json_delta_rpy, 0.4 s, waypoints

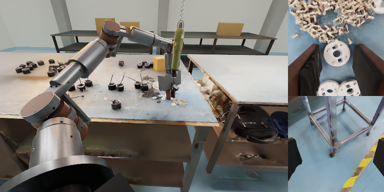R 673 -469 -340, 77 0 -64, 0 -100 0, 72. L 703 474 15, -1 -19 -98, -100 2 0, 30. Base. Head 49 32. Camera 122 55 437, 57 64 -52, 75 -66 0

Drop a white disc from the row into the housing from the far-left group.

{"right": {"position": {"x": -0.3, "y": 0.0, "z": -0.3}, "rotation": {"roll": 0.0, "pitch": -0.1, "yaw": 0.0}}, "left": {"rotation": {"roll": 0.2, "pitch": -0.3, "yaw": -0.1}, "grip": 0.43}, "base": {"forward": 0.0, "left": 0.0, "turn_left": 0.2}, "head": {"pan": -0.2, "tilt": -0.2}}
